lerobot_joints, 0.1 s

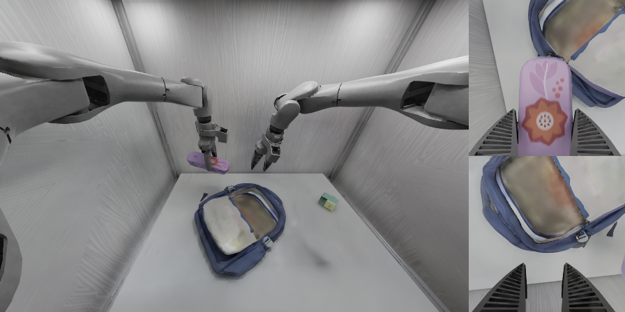R joints 61 -40 -117 -88 -11 40 53, 584 -102 244, 21 16 -96, -1 99 16, 57. L joints -62 32 115 -86 -27 36 -70, 606 141 263, 12 -1 -99, -97 19 -12, 89. Base. Camera 45 26 675, 83 0 -55, -1 -100 0
{"right_j1.pos": 61.1, "right_j2.pos": -39.5, "right_j3.pos": -117.2, "right_j4.pos": -87.7, "right_j5.pos": -10.8, "right_j6.pos": 40.0, "right_j7.pos": 52.7, "right_grip.pos": 47, "left_j1.pos": -61.5, "left_j2.pos": 32.0, "left_j3.pos": 115.2, "left_j4.pos": -85.8, "left_j5.pos": -27.0, "left_j6.pos": 36.3, "left_j7.pos": -69.5, "left_grip.pos": 74, "forward.pos": 0.0, "left.pos": 0.0, "turn_left.pos": 0.0}

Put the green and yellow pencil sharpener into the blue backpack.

{"right_j1.pos": 57.0, "right_j2.pos": -45.0, "right_j3.pos": -116.3, "right_j4.pos": -83.5, "right_j5.pos": -13.0, "right_j6.pos": 40.1, "right_j7.pos": 52.6, "right_grip.pos": 48, "left_j1.pos": -61.5, "left_j2.pos": 32.0, "left_j3.pos": 115.2, "left_j4.pos": -85.8, "left_j5.pos": -27.0, "left_j6.pos": 36.3, "left_j7.pos": -69.5, "left_grip.pos": 69, "forward.pos": 0.0, "left.pos": 0.1, "turn_left.pos": -0.1}
